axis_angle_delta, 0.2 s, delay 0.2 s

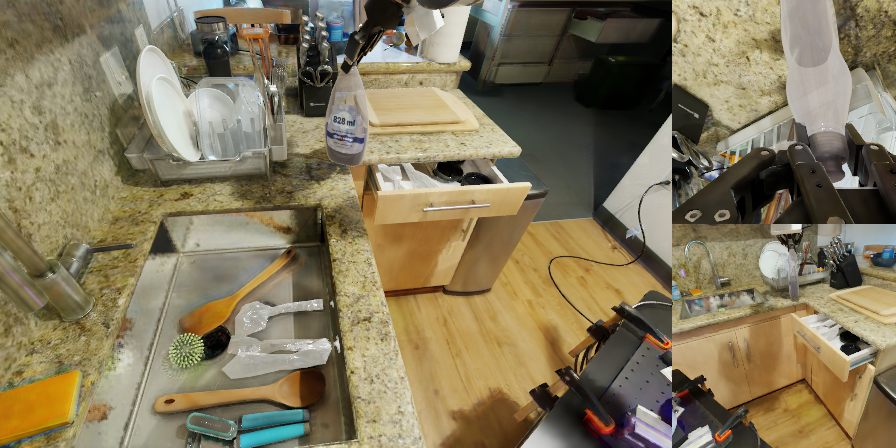R 868 129 440, 48 20 -85, -39 92 0, 30. Camera 262 617 680, 58 -44 -68, -59 -81 2

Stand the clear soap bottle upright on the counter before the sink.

position: -0.3 0.2 0.2; rotation: 0.35 0.55 0.76 0.5; gripper: 0.0
